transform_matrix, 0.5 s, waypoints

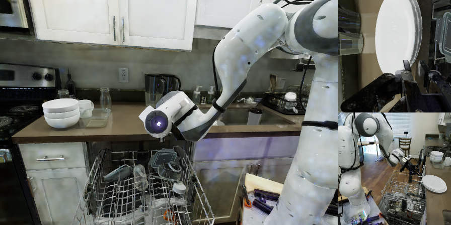R 563 -108 65, 36 -80 -48, -29 39 -87, 15. Camera 224 544 419, 40 -85 -34, -89 -44 6
matrix: -0.885 -0.293 0.362 0.563 -0.457 0.392 -0.799 -0.108 0.092 -0.872 -0.480 0.065; gripper: 0.015

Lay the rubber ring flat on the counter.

matrix: -0.658 -0.632 0.408 0.528 -0.628 0.162 -0.762 -0.075 0.416 -0.758 -0.503 0.029; gripper: 0.016
